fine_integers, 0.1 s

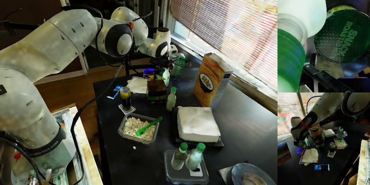R 789 286 66, 26 12 -96, -44 90 0, 87. Camera 151 -395 629, 39 65 -65, 85 -52 -1
78940,28556,6554,-6391,27885,889,8692

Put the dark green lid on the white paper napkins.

78129,28196,6502,-6440,27999,878,8755
